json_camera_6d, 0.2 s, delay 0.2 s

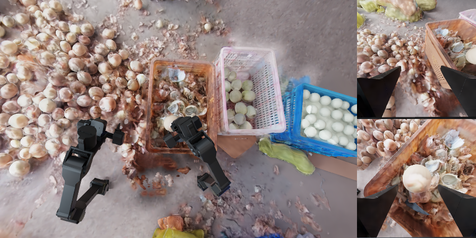R -8 39 858, -42 -28 86, 81 -54 22, 85. L -307 15 780, 13 -59 80, 95 30 7, 86. Camera 1181, 14 -20 -97
{"right": {"position": [-0.008, 0.039, 0.858], "rotation": [-0.408, -0.792, -0.455, 0.811, -0.543, 0.218], "gripper": 0.085}, "left": {"position": [-0.307, 0.015, 0.780], "rotation": [0.277, -0.754, -0.596, 0.952, 0.299, 0.065], "gripper": 0.086}}

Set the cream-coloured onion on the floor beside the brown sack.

{"right": {"position": [-0.017, 0.034, 0.874], "rotation": [-0.411, -0.790, -0.455, 0.810, -0.545, 0.215], "gripper": 0.086}, "left": {"position": [-0.307, 0.015, 0.780], "rotation": [0.276, -0.754, -0.595, 0.952, 0.298, 0.065], "gripper": 0.086}}
